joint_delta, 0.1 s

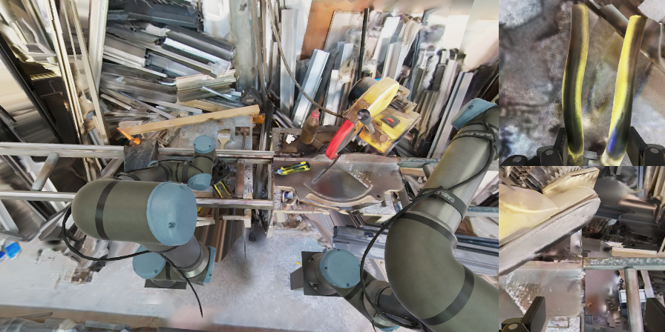R joints -130 -84 -92 -74 107 -37, 376 -690 419, 47 0 -88, 0 -100 0, 88. L joints -91 -96 -136 -37 90 136, 387 168 21, 0 0 -100, -68 73 0, 54. Camera -101 -21 1034, 49 2 -87, 4 -100 0

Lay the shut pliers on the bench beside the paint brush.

L505541513448500505460
